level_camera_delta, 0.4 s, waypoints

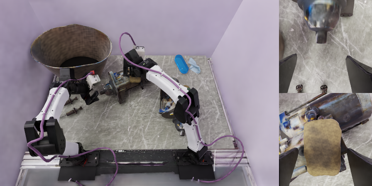R -2 774 604, -8 71 70, 100 8 4, 88. L -228 810 490, 63 65 43, 47 12 -87, 88. Camera 960, 3 86 52, 100 -3 0

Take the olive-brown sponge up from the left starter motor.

R500500500500500500452 L514511508501499500484
